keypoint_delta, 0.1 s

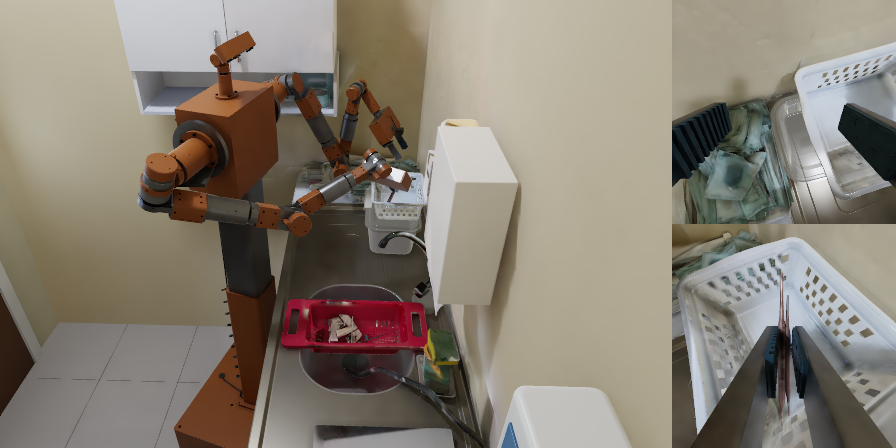R 208 925 1582, 36 73 58, 85 1 -53, 10. L 247 878 1778, 55 81 -19, -34 0 -94, 88. Camera 1306, 0 56 83, 100 0 0

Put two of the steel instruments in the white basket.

R500500500508501495491500506 L500500500500500500500500500
